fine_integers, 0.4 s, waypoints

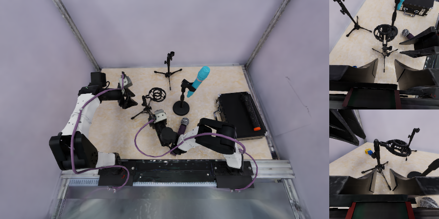R 271 107 142, 92 37 7, 38 -93 0, 40. L 319 206 214, 33 -80 -49, -92 -39 2, 56. Camera -109 18 862, 49 4 -87, 1 -100 -4
27068,10714,14225,-19364,-3736,-20699,4020,31886,20644,21449,19337,-12663,11100,5645

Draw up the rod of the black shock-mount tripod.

28585,12994,11806,-19163,-4456,-20290,3950,31885,20644,21449,19337,-12665,11100,5554
